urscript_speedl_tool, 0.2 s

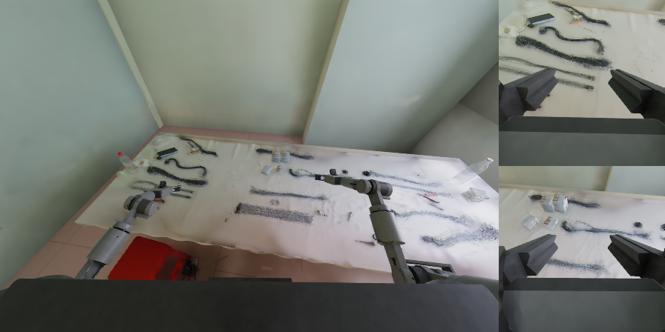R 453 747 628, 1 68 73, 100 0 -1, 74. L -476 796 583, 0 68 73, 100 -1 1, 74. Base. Camera 999, 0 72 69, 100 0 0

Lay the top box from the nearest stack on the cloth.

speedl(in_tool([0.000, 0.000, 0.000, 0.00, 0.00, 0.00]), a=5) # right
rq_move(0) # right
speedl(in_tool([0.000, 0.000, 0.000, 0.00, 0.00, 0.00]), a=5) # left
rq_move(0) # left
set_base([0.047, 0.013, 0.02])
